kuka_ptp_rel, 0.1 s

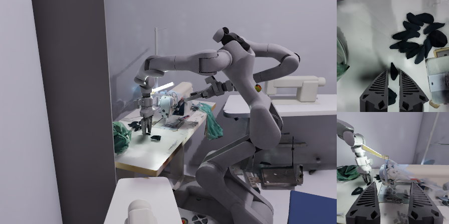R joints -142 3 9 -160 6 1 7, 282 -259 210, 93 1 -37, 2 -100 1, 119. L joints -37 3 118 -58 -166 43 53, 490 -35 17, 1 0 -100, -22 -98 0, 40. Camera -327 1667 840, 34 -87 -34, -93 -37 0

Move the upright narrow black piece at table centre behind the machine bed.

L: PTP_REL {A1 -0.02, A2 0.09, A3 -0.02, A4 -0.14, A5 -0.05, A6 -0.11, A7 0.02}
L: GRIP(35.6)
